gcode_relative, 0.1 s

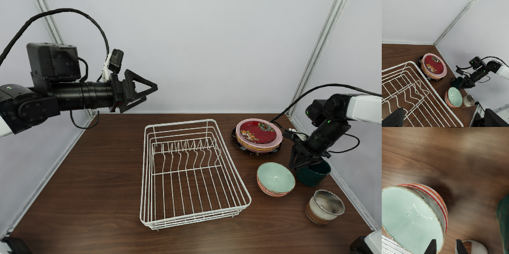R 285 -350 108, -4 31 -95, 18 -93 -31, 19. L 318 120 364, 52 -82 -23, -55 -53 65, 84. Camera -87 5 582, 77 0 -63, 0 -100 0

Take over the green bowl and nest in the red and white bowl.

T1 G91 G1 X-2.9 Y0.0 Z10.3 A-0.1 B-3.4 C0.1 S20.3
T2 G91 G1 X0.0 Y0.0 Z0.0 A0.0 B0.0 C0.0 S83.5
